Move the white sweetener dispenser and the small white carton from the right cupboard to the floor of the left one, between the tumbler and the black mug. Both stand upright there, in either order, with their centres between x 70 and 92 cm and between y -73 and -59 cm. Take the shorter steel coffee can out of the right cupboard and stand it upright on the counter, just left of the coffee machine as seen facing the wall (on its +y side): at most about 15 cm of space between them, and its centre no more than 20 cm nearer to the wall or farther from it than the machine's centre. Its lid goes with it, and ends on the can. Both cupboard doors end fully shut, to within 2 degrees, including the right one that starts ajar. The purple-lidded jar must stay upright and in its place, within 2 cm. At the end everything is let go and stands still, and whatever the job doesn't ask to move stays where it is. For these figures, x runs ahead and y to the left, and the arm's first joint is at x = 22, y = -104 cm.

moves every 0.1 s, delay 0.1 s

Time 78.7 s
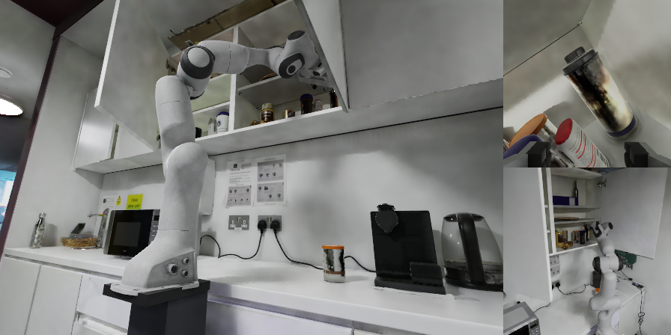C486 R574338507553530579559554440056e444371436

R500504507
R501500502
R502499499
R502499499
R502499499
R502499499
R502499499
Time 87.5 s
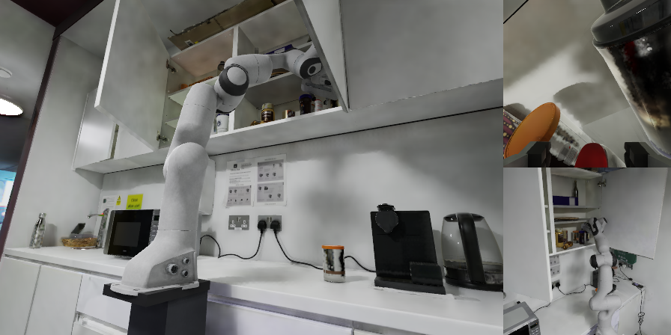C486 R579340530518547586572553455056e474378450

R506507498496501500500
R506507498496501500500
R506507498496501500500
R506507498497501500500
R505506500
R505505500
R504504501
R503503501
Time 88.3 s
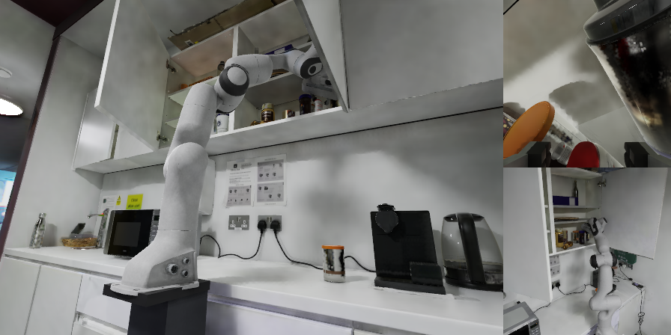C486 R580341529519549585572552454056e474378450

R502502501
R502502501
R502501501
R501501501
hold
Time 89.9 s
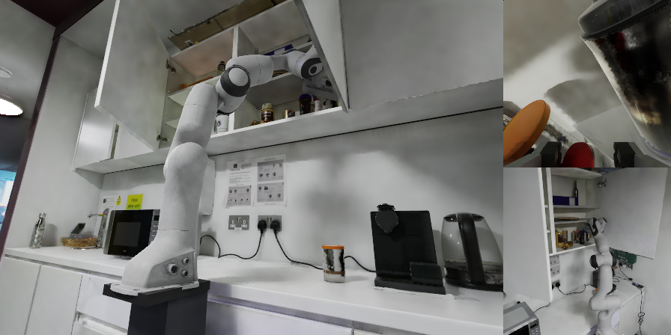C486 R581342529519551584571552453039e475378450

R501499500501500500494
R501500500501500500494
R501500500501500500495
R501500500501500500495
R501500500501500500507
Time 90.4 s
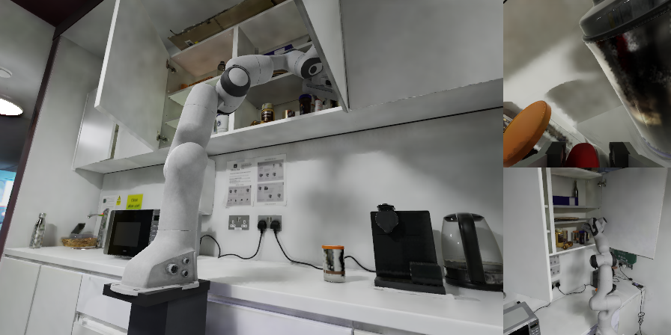C486 R581342529519550584571552453033e475378450

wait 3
R500500499
R500499498501501500500
R499497496
R498496493503502501500
R496495492503503501500
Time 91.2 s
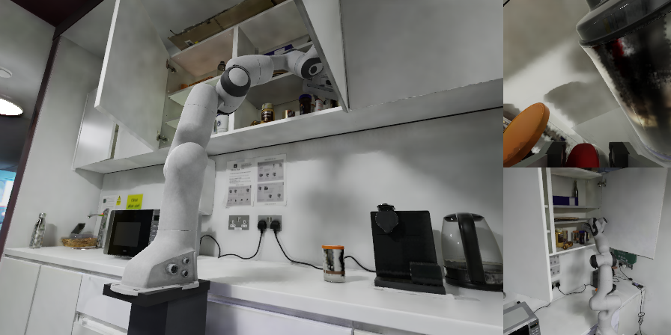C486 R582342529520550584571552452032e475378450

R495495492503503501500
R493495491503503500500
R490495490502503499500
R488495489502503498500
R486495488501502497500
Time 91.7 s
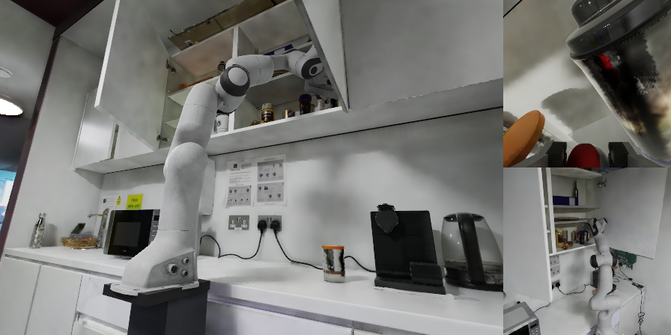C486 R584341528524547585569553451032e474378450

R485495488500502496500
R484496488499502495500
R484498487499503494500
R484500487498503493500
R483501486497503493500
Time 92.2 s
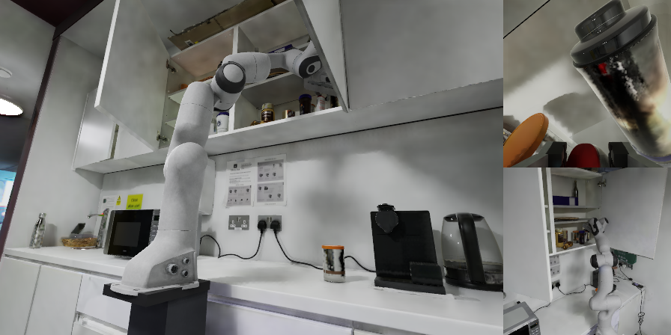C486 R583338525529544585569552450032e470376448

R482502486496503493500
R481501486496503493500
R481501487496503492500
R480501485496503492500
R479501485497503493500
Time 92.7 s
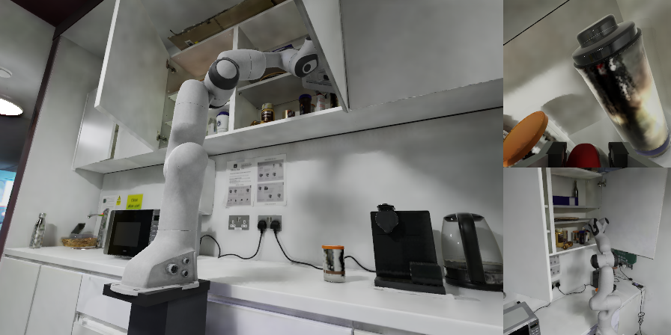C486 R582338521535543583569548446032e465374446

R478500484497503493500
R478500484497504493500
R478501482496503494500
R478503481495502495500
R476504482495499497500
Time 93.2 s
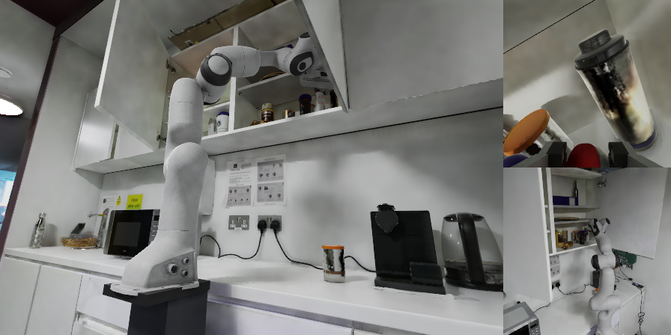C486 R579336517541541581568545443032e458373443

R475505483495497498500
R472505483495494499500
R470506484496492500500
R471504487496491500500
R473503490497491500500
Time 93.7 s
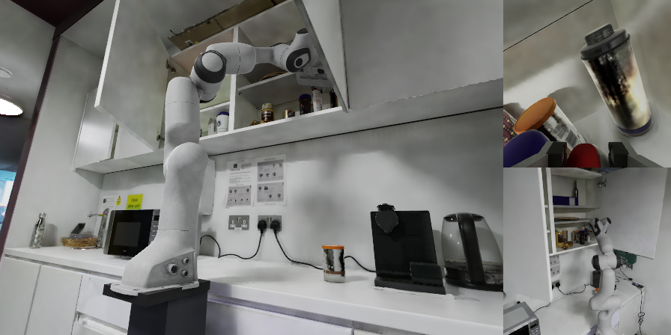C486 R574336513538544582570544444032e454372440

R480503500497493500500
R486504508498494500500
R489504501498497499500
R490503492499499499500
R491502490
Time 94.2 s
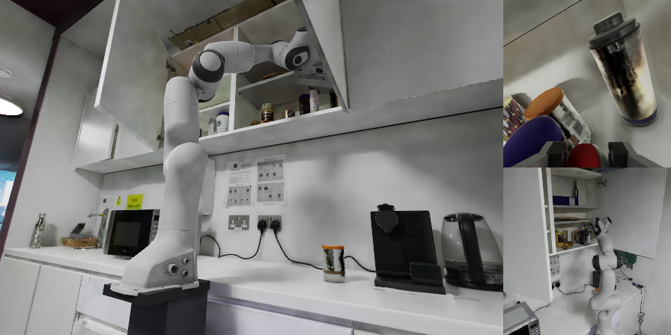C486 R571337513534546582572544446032e453372440

R491502491
R489502492
R488502494
R488502494
R488502494
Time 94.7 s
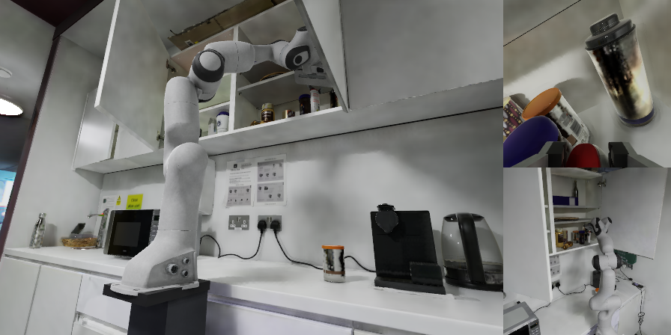C486 R571337512534546582571544446032e453372439

R489502494
R491501496
R494501497
R498501499
hold
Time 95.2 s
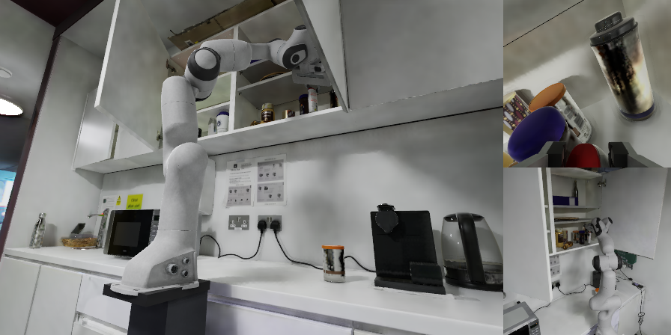C486 R568337511534546582572543446032e450371438

R502501502
R503500502
R502500502
R502499502
R502499502
R502499502
R502499502
R502499502
R502499501
R503499501
R503499501
R503499501
R502499501
R502499500
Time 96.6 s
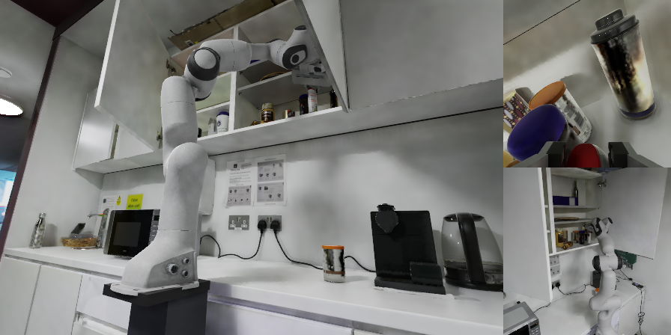C486 R568338511534546582572543446032e450371438

hold
hold
hold
hold
hold
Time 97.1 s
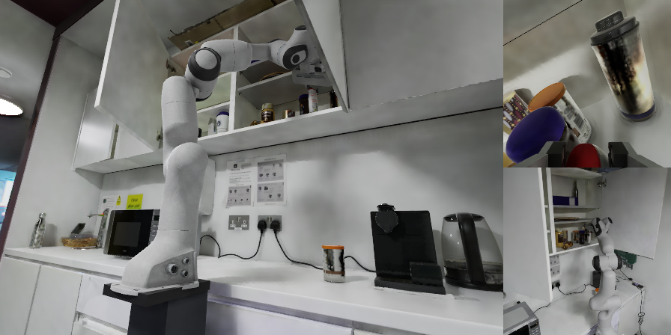C486 R569338511534546582573543446032e450371438

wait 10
R492501498
R484503495499501500500
R472501495498501499500
R460500496497500499500
R450499498497499499500
R445499498497499499500
R441500499496498498500
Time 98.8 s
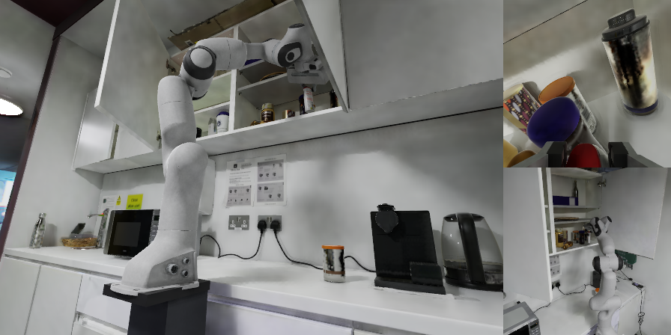C486 R561336511534548581574539445032e445371436

R438501499496498498500
R432502501496498498500
R428503503496498498500
R421506506496497499500
R416508509496497500500
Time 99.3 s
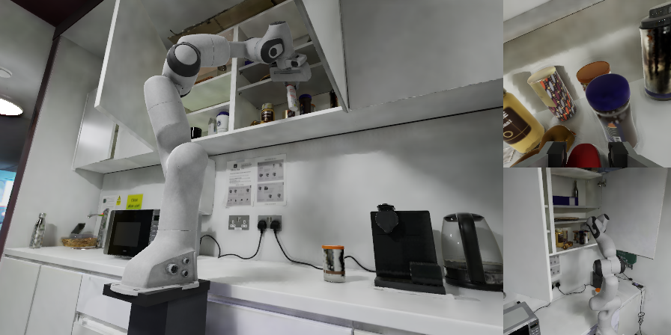C486 R541332513533552579577533446032e432372432

R412510513497497501500
R409512517498497501500
R408511523501496502500
R407510527504496502500e459520472
R407510529505496502500e463520472
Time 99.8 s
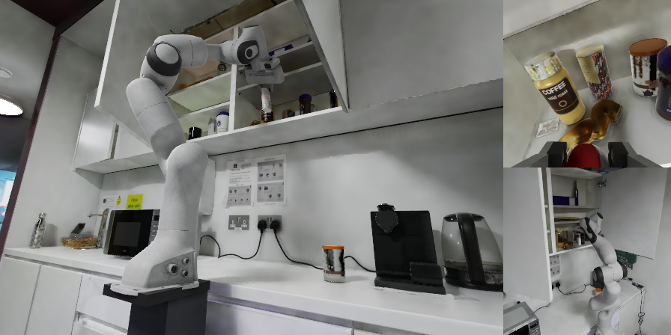C486 R510332522528555579580532449031e417376427

R408510530506496502500
R410512529505496502500
R411512529504497502500
R412510530504497502500
R412508530505497502500
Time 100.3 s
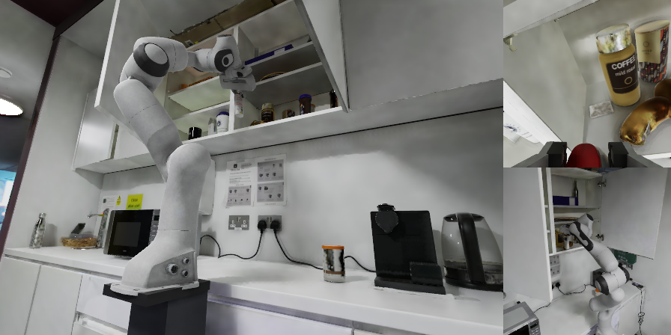C486 R476332536522553582583534455031e407381422

R414506531506496502500
R415504531506496502500
R415503532507497501500
R414502533508497501500e484510500
R420502533510499500500e484510503
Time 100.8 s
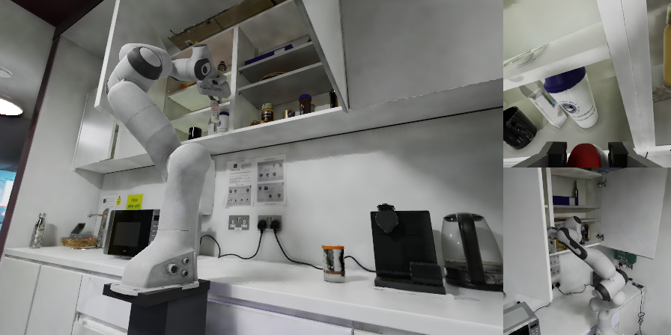C486 R444334550518550584585536460031e400385422

R427503531510500500500
R460509522508502502500
R490515514505505503500
R499503507504503502500
R494492504503500500500
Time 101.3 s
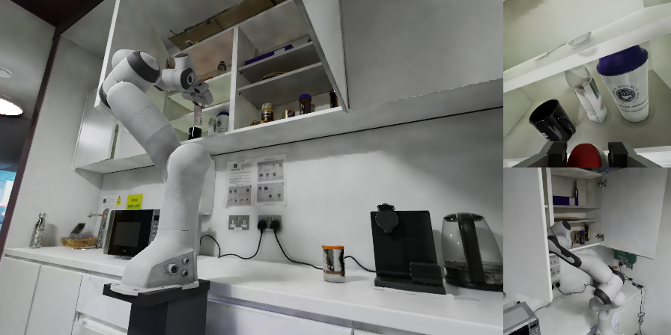C486 R423335561517544588585539464031e397387424

R490490501503498499500
R489492501503498499500
R494497502
R498501503
R499503504
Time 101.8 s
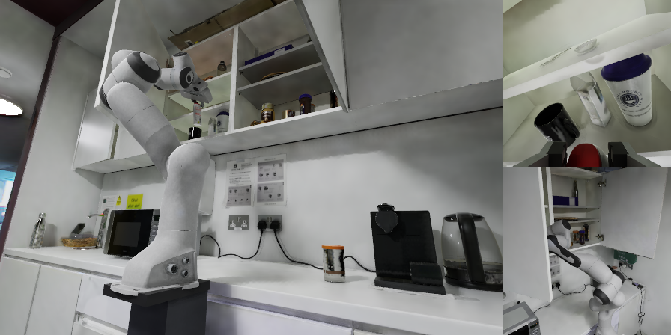C486 R421332561517542589585539466031e397387425

R499503504
R500502503
R500502503
R501501502
hold
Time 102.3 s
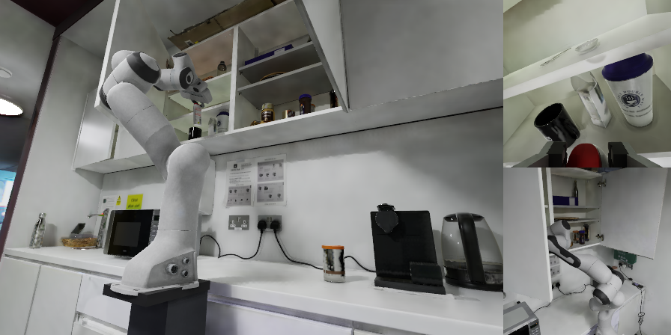C486 R421333561517542589585539466031e396387425

hold
hold
hold
hold
hold
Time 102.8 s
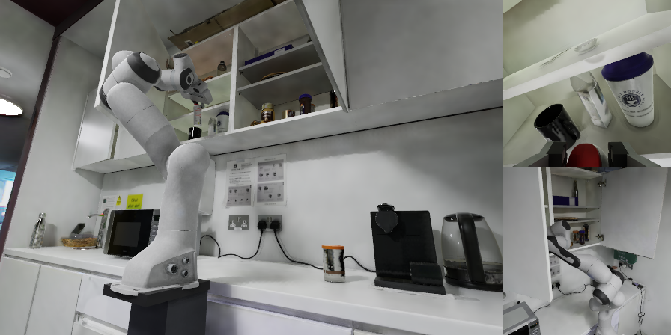C486 R421333562516541590585540466031e397387426

R497498506499496500500
R494495513499493500500
R495496528499492501500
R497495540500492501500
R500497550500493501500
R504497555500494501500
R506497550500496499500
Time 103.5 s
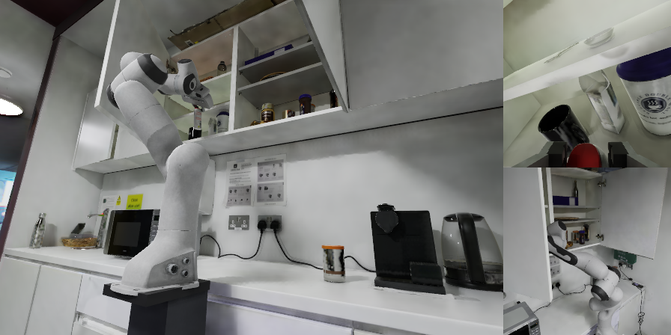C486 R420335572510541590586541471031e401384431

R507495544500498498500
R508494534
R508494528500501498500
R507494524
R507495522
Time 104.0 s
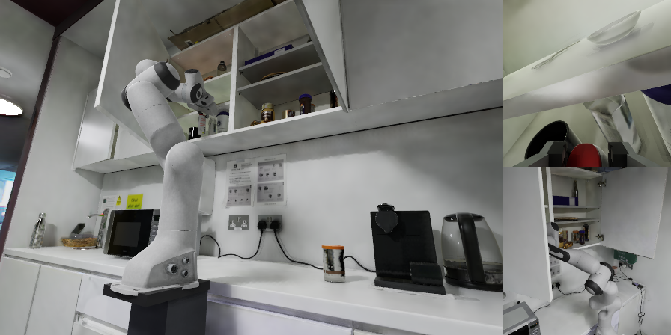C486 R423336587508541591587542473031e406380443

R506498516500502499500
R506502512500503498500
R503507502500504497500
R500511496500504495500
R499512493500504495500
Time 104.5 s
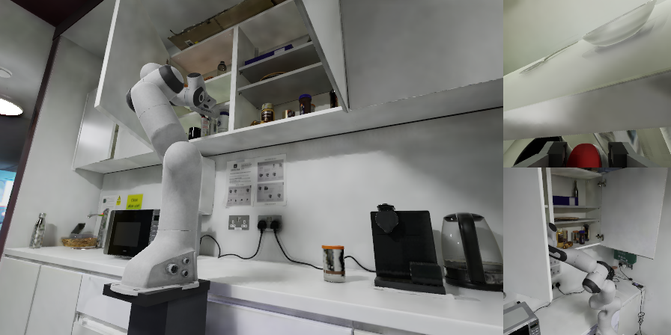C486 R425338592509540591587541473031e408380447

R499512491500504495500
R502510492498504497500
R505507494498505500500
R505504495498504500500
R504503495498504499500
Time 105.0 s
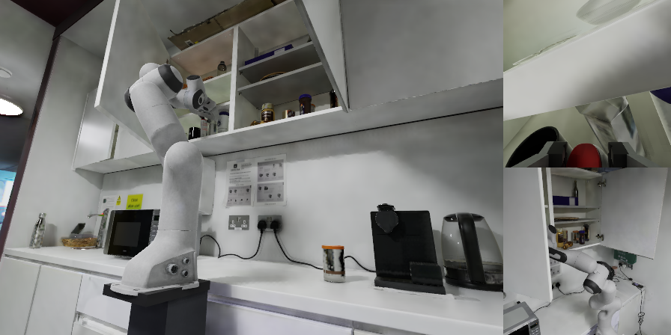C486 R425341593510540591587541473031e407380446

R503502495498504499500
R502502495498504499500
R502502495498504499500
R502502495498504499500
R502502495498504499500
R501502495498503499500
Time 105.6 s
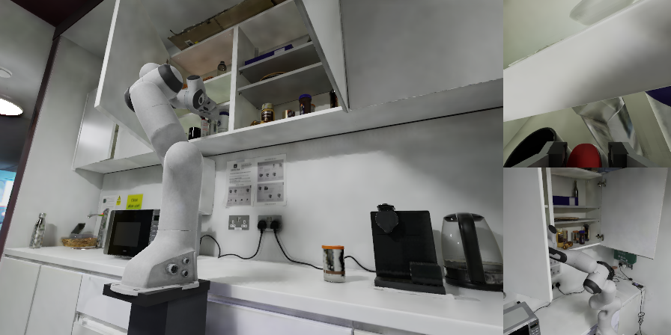C486 R426341592511540591586541471031e407380446

R500502496499502499507
R499502497
R499503499
R500503500
R500503500
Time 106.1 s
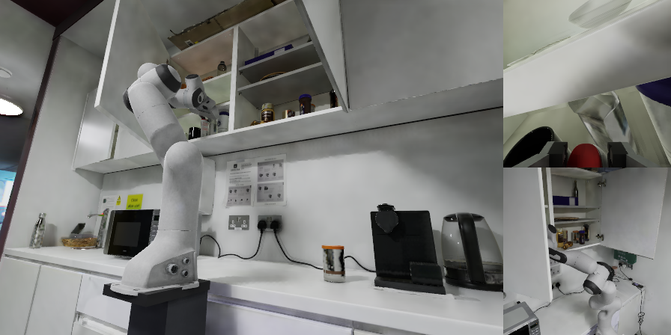C486 R426341591513541590586540469030e406381445

R500503501
R500503501
R500503501
R500503501
R500503501
R500503501
R502501499500502498531
R504499497500504497531
R502496492500503497520
R499491486501502498500
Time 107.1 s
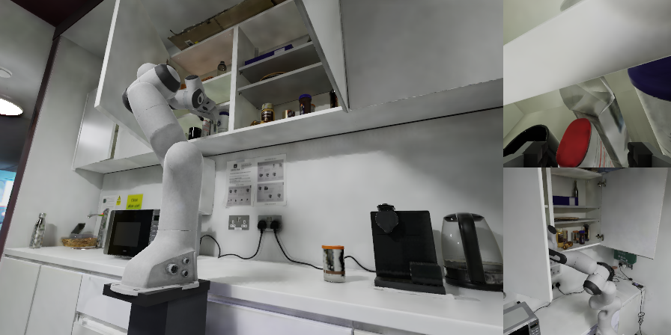C486 R427343591515542590586539467062e405381444

R495486476
R493483467502501500500
R492487465501502500500
R493492466500503501500
R494506466494506500500
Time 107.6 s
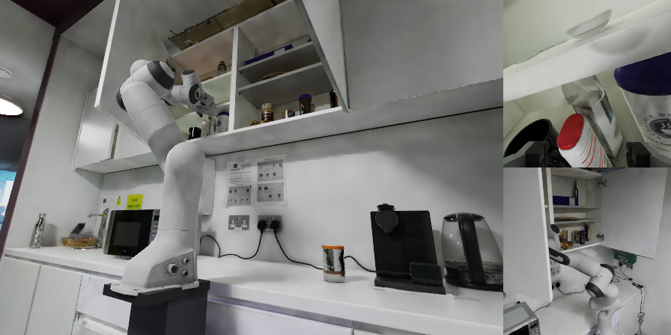C486 R426339582518541589586538465059e402383439

R496518466488508499500
R498530459479513497500
R500537452473516495500
R500545451468521491500
R499550453466523487500
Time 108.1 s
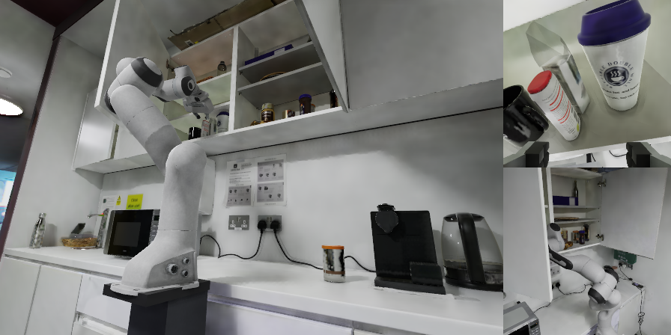C486 R425350567530561573580526446059e395387433

R498553460465524484500
R497553467464525482500
R497553473464524481500
R497552475463523480500
R496551476463522480500
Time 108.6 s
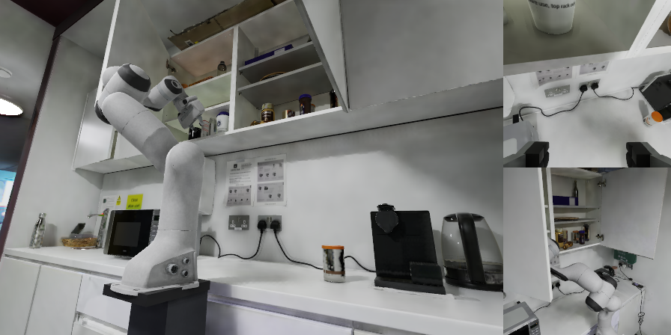C486 R425373548558578523558480421059e387395435

R495550476463521479500e479524535
R490549476463520478500e477530534
R486548476463519478500
R477545476463518477500
R471543476463518476500
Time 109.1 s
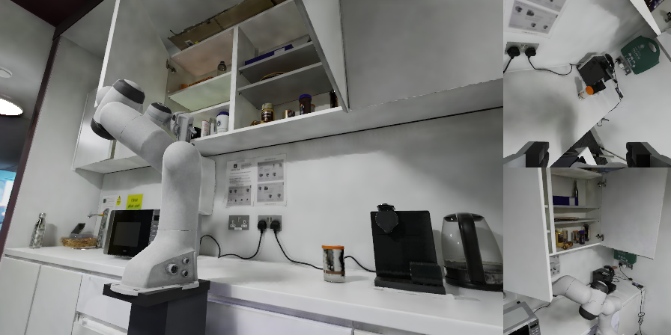C486 R423394536575558468522433429059e379404444

R460538478463516475500
R452534480463514475500
R440526483464511475500
R431520485465509475500
R423512487465506474500
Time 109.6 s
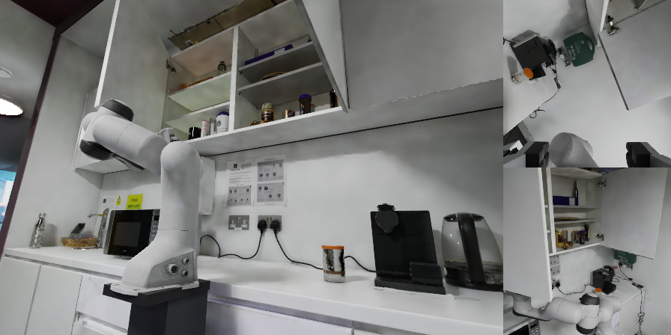C486 R407407525576509435481408465059e370420449

R418506488465505474500
R416500491466503474500
R416495494466503474500
R419488499469503474500
R423482502470503474500e495522474
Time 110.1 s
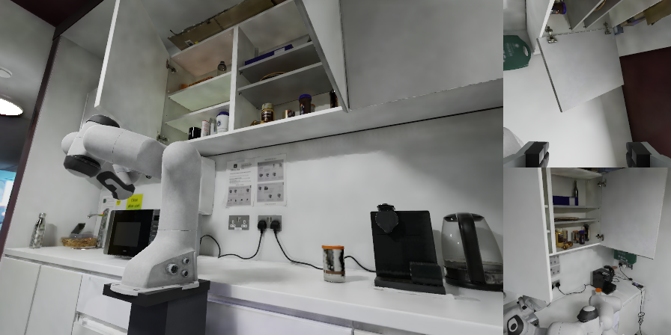C486 R376407520563452439442419505059e364435444

R429476508474503475500e497515476
R433472511477503476500
R437469512479502478500
R440467513481502480500
R447465513482501482500
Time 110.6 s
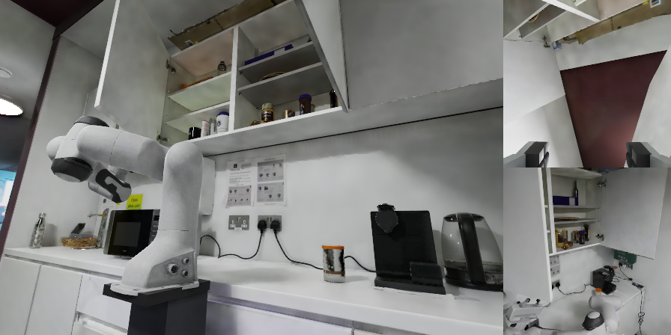C486 R348397521537417458417450525059e363440434

R452464512484502484500
R470463511487502489500
R485461511489502494500
R503460512491502500500
R514459513492501504500
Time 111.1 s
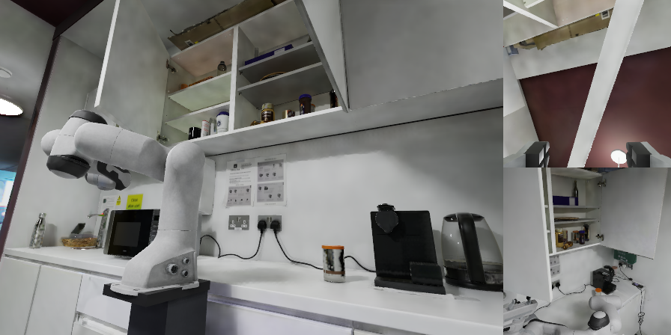C486 R333384523518406470408473529059e364438429

R517463513492501506500
R516467513492501507500e506475498
R506481510493499505500e504483499
R496494506495499504500
R494501505495499503500
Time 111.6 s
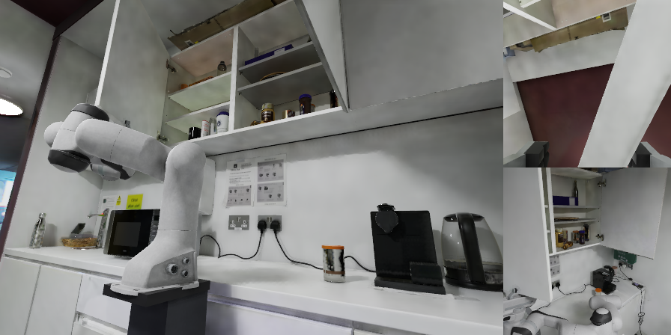C486 R337373524519406472409473530059e365434427

R494502506495499503500
R496501508496500503500
R498500509496500503500
R499499509496500503500
R499499509496500503500
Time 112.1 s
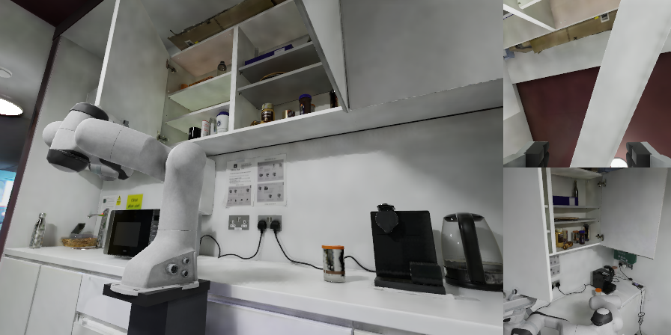C486 R335373523519406473408473529059e365434427

R499499508496500503500
R500498507497500503500
R500497506498501503500
R501496504499500503500
R501496503
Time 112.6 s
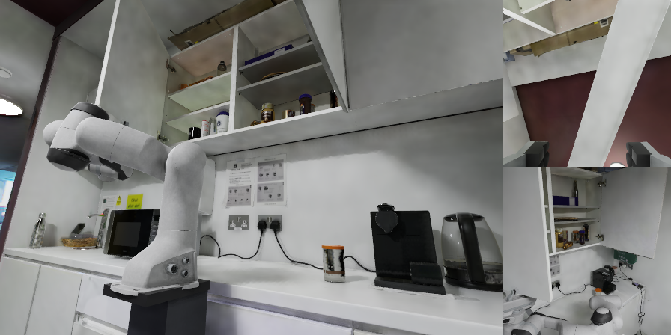C486 R335374525520405476409473530059e365434427

R501498502
hold
R499502499
R499503498
R499502497
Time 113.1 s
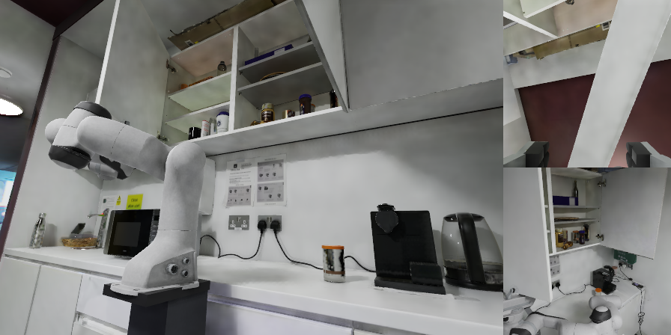C486 R335373526522405477409471530059e365432428

R499502497
R500501498
hold
hold
R498501499501501499481
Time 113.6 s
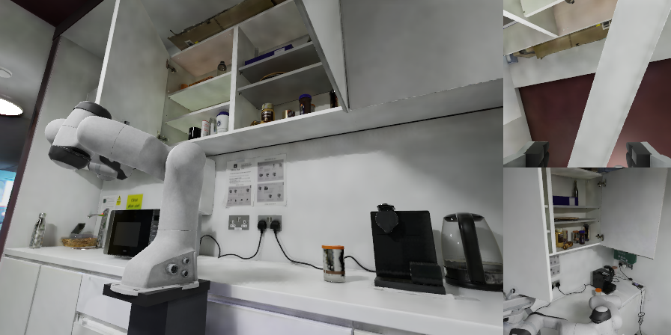C486 R335373526522405476409471530059e365432428

R497501499501501499481
R502500498500500500491
R508499498499499500509
R517499498499498500500
R526498498499496500500
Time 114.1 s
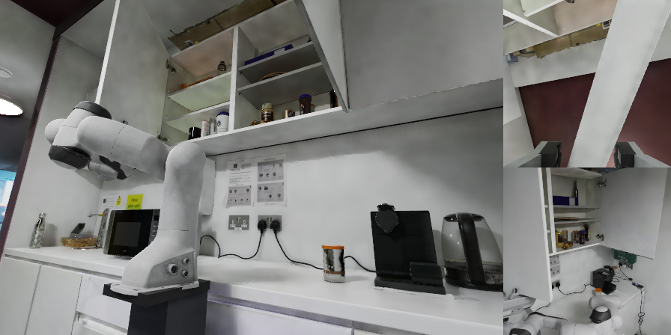C486 R335373526522406476409471530040e365432428

R538499499500494500500
R547499499500492500500
R561499501501490501500
R571500502501488501500
R586500509501485501500
